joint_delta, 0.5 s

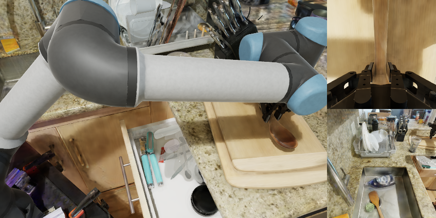R joints -224 -41 51 -100 -90 -87, 669 -468 251, 0 -1 -100, 68 -73 0, 25. Camera 78 -483 782, 56 41 -72, 59 -80 0

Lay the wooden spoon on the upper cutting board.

R499501509490501498475
